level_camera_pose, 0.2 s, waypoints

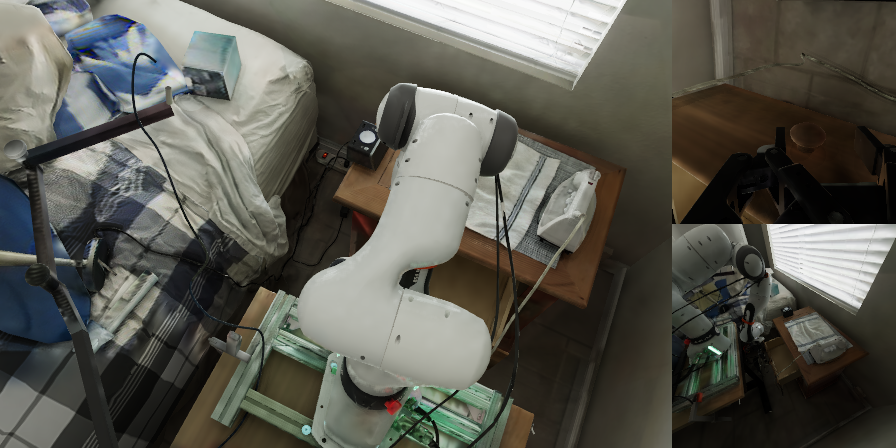R 188 1313 352, 51 85 -13, -79 53 30, 61. Camera 1433, 1 89 45, 100 -1 0
R547828338551585487421553530061

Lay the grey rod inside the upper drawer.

R541811344529594483410533527060
